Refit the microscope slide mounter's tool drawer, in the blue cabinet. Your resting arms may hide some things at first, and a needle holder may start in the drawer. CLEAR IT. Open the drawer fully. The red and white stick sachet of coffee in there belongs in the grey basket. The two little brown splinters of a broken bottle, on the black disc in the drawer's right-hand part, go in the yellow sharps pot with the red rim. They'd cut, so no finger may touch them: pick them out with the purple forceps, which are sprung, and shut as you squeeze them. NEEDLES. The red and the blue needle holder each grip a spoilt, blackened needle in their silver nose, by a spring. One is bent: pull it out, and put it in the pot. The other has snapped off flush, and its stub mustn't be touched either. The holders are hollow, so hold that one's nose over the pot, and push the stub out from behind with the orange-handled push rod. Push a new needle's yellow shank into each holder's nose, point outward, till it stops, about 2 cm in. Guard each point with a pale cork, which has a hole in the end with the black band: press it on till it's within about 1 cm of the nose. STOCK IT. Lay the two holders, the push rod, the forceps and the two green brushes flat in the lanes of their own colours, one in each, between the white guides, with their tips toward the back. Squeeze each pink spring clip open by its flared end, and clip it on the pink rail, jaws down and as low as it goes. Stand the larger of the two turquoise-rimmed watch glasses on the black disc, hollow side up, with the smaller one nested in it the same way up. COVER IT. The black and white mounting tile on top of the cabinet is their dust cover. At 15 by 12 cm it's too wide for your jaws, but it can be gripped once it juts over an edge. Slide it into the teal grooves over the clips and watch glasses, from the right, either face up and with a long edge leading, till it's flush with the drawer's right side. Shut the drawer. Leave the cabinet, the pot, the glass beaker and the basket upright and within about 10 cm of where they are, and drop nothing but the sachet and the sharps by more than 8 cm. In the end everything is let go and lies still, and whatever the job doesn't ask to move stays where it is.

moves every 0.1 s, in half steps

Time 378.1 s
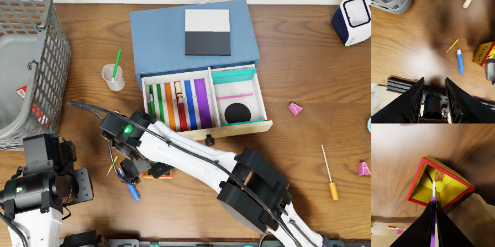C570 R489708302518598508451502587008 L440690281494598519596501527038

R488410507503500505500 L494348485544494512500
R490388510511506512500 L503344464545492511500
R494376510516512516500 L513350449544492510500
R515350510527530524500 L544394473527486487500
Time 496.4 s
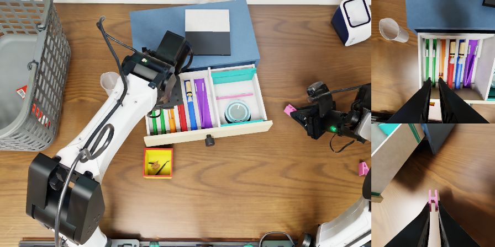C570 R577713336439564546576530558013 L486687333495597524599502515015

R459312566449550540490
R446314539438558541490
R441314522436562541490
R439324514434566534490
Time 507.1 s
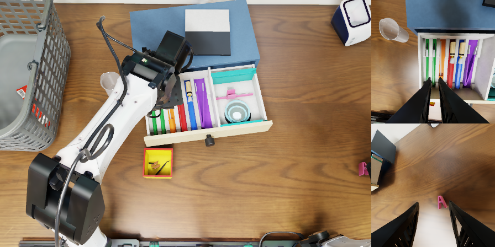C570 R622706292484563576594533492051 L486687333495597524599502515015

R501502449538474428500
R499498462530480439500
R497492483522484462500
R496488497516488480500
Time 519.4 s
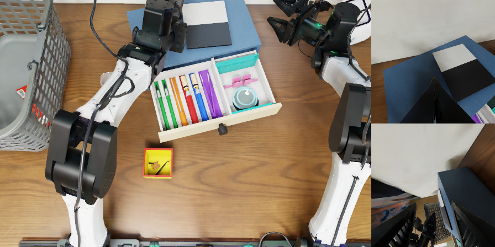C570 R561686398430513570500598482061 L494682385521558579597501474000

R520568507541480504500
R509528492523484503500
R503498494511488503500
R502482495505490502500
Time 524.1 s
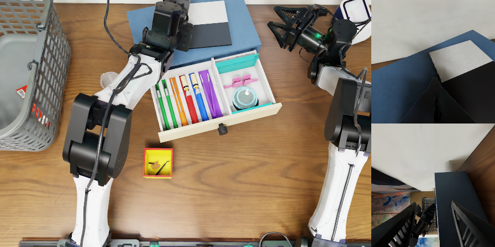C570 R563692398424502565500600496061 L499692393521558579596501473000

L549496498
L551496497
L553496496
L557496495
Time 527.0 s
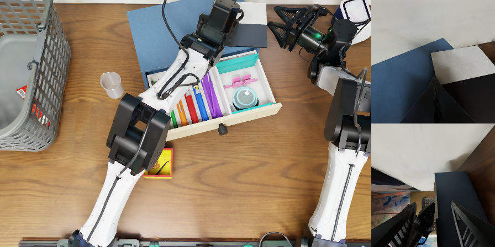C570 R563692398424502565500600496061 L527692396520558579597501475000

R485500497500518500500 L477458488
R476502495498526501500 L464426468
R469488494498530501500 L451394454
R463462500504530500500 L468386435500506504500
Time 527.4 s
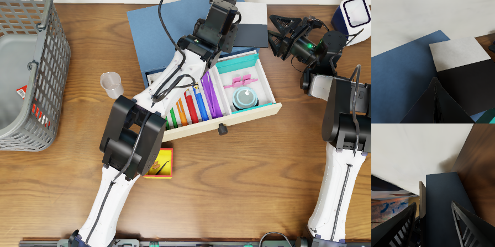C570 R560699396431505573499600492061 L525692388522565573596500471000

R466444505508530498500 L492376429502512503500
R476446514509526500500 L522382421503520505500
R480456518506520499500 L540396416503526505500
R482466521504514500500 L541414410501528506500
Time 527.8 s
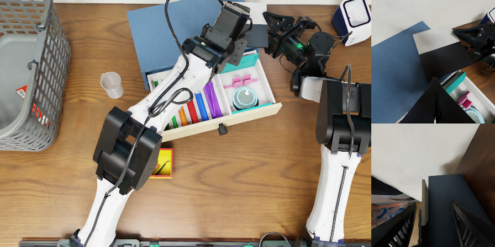C570 R556697398439504579499600494061 L533686372529573562591500458000

R480468522504508500500 L534424410499528507500
R483466519504506500500 L525422410499528510500
R486472512 L524416411499528507500
R490484506 L520412413503528505500
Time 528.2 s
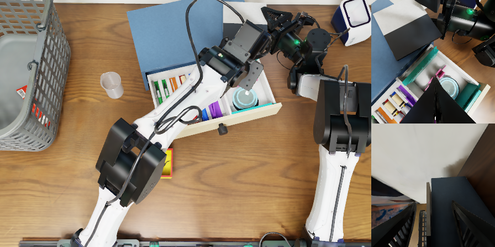C570 R555695400441503581499600495061 L540688353532584545582500442000

R490484503 L520406413505528502500
R490484503 L510408428507524501500
R490482503 L502416442507518501500
R494482501 L489426476512510498500
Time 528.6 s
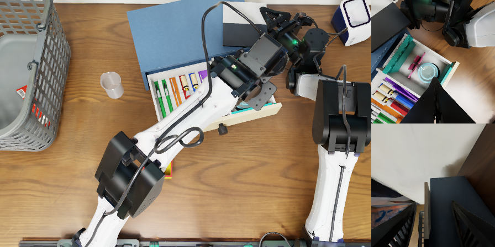C570 R554696401442504581499600494061 L546684337535588533572497431000

R498480501 L483430503516502496500
R498480501 L479430516518498495500
R498480501 L477430520519496494500
R498480501 L478430522519496494500
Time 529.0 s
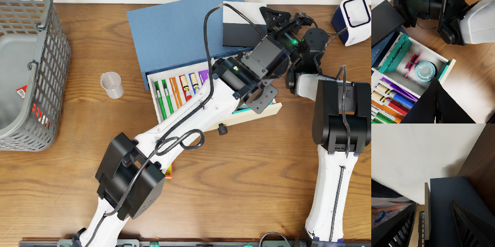C570 R554695401442504581499600494061 L546684336535588532571497430000

R498482501 L478430522519496494500
R497488499 L483436519518498495500
R499496498 L485454518514498497500
L488478516509496500500
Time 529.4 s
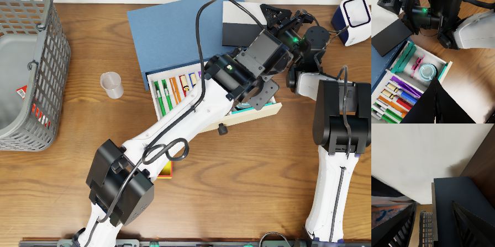C570 R554693401442503581499600496061 L545676337539584537571499429000

L491496512
L496504505
L499504503
hold
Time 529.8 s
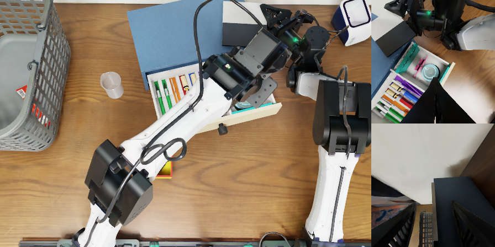C570 R554693401442503581499600496061 L544675338538584539572501430000

L500504500
hold
L500504500
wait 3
L502504499
hold
R500502500500498500460
R500502500500500500460
R500502500500500500460
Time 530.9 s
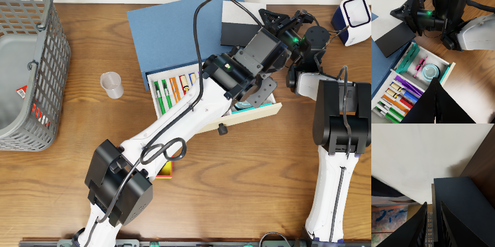C570 R554693401442503581499600496014 L544675338537584539572501430000

R500502500500500500478
R500502500500500500494
R500502500500500500495
R500502500500500500495
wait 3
R503484501
R505466502
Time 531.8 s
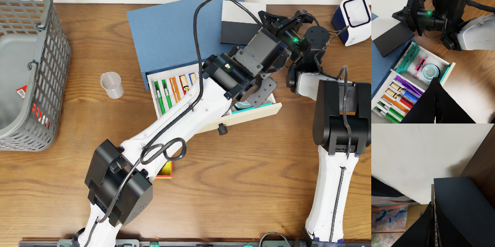C570 R554693401442503581499600495006 L544675338537584539572501430000

R510448501
R514430501
R534430483507492501495
R550438463508486502495
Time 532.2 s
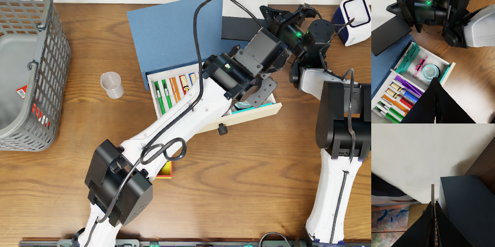C570 R554686400440503580499600496006 L544675338537584539572501430000

R569464436506480503495
R580484418504476503495
R573496406499470503495
R562498399499466503495
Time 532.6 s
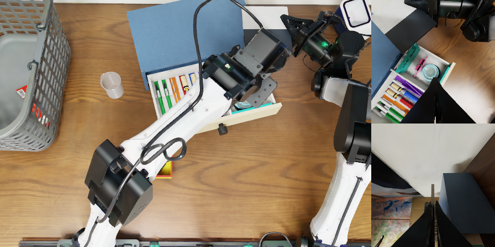C570 R567684389433499574499600500006 L544675338537584539572501430000

R552496393499466503495
R548498388497466502495
R538508401494470501495
R531516412493472499495
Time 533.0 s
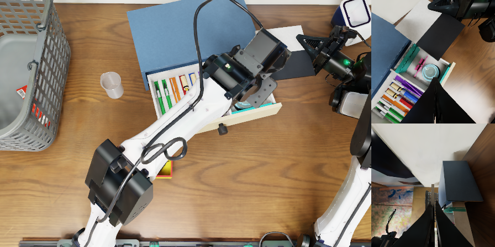C570 R575684374423498564500600503006 L544675338537584539572501430000

R518532442493480499495
R511542466494486501495
R507534484494492501495
R509538492487496505495
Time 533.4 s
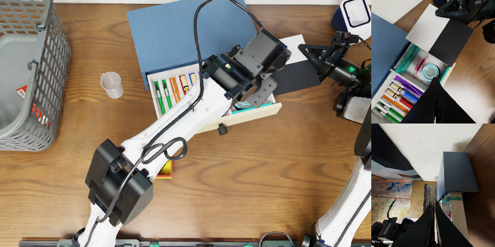C570 R575685368418498557502600506006 L544676338537584539572501430000

R514540497485500506495
R515540498488502507495
R516538500488502507495
R514540501485502506495
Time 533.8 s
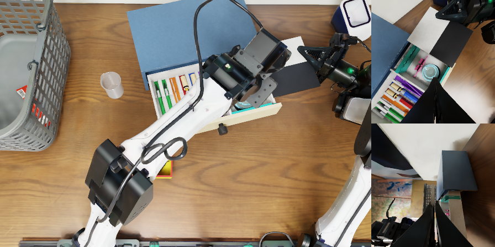C570 R576687368418499557501600504006 L544676338537584539572501430000

R514530501487502505495
R509512500
R504502500
hold
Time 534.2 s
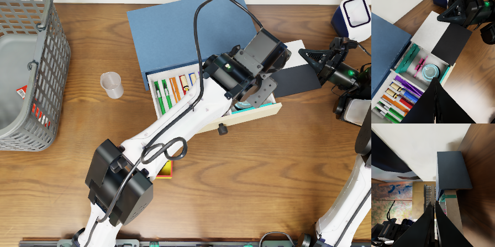C570 R577689368418500558499600500006 L544676338537584539572501430000

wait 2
R502506503507498501495
R504510507512498500495
R507520508508496502495
R507520508
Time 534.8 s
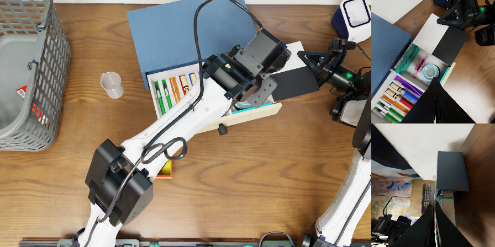C570 R577693368417497556501600507006 L544676338537584539572501430000

R507520508
R503518505
R503508505
R503500505
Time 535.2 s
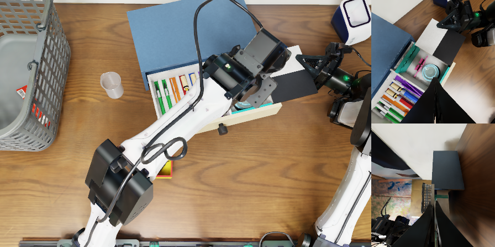C570 R578697368417497555499600505006 L544676338537584539572501430000

R501492506
R503490505506502499495
R503490505
R503490505
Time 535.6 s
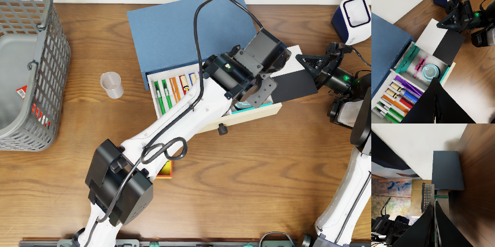C570 R578697368417497555499600505006 L544676338537584539572501430000

R503492505
R502494503
R502494503
R502496503
R502496503
R501496502
hold
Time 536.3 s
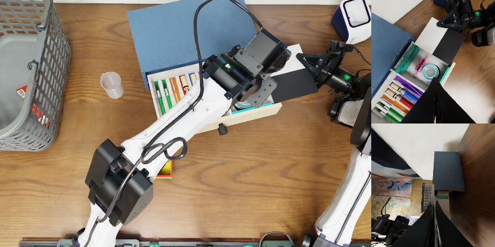C570 R578696369417496556500600506006 L544676338537584539572501430000

hold
hold
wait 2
R502500487497498499495
R504500475496498500495
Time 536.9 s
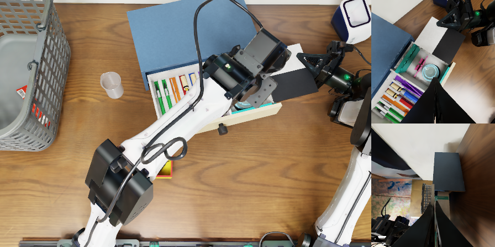C570 R578696368418496556500600506006 L544676338537584539572501430000

R502500476
R500494479
R495486487
R495486487
R495490487499496498495
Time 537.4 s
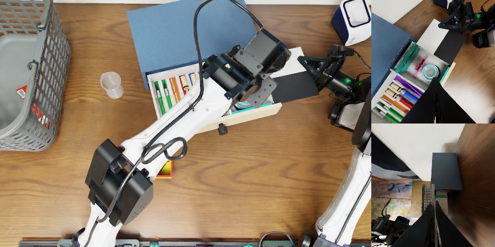C570 R579698367418497558499600504006 L544676338537584539572501430000

R496496489
R494500490496494497495
R493504492495494498495
R492504491496494497495
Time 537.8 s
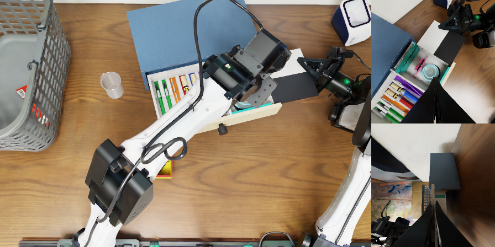C570 R579699367419498558498600501006 L544676338537584539572501430000

R492502491498494497495
R492500491500494496495
R492500491503494496495
R492500491
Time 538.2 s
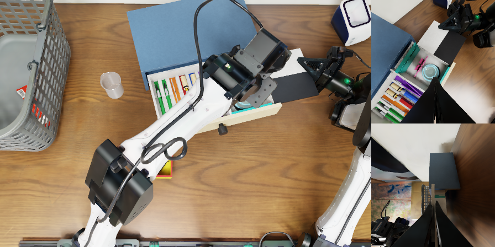C570 R579699367418498558499600501006 L544675338537584539572501430000

R492500491
R492502491
R492502491
R493502492
R493502492
R493502492
R493502492
R494500494
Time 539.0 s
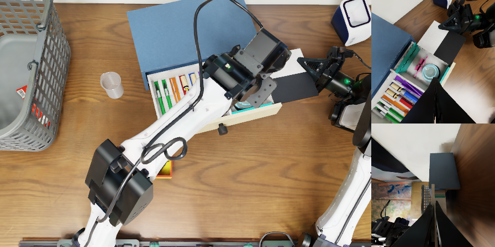C570 R579699367419498558499600501006 L544675338537584539572501430000

R494500494
R494500494
R494500494
R494500494
R494500494
R495500496
R497500495
R498502497
R498500497
R495500496
R498502497
R498500497
R498500497
R498500497
R498500497
R498500497
R491502496
R483502494
R478502494499496498495
R474502494
